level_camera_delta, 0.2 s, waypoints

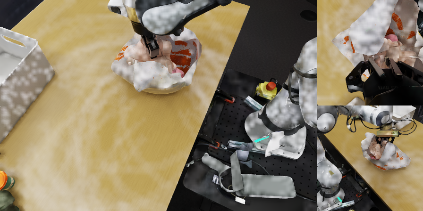R -22 537 484, 10 99 9, 37 5 -93, 49. Camera 658, 1 89 45, 100 -1 0

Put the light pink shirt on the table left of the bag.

R505494498501498500462
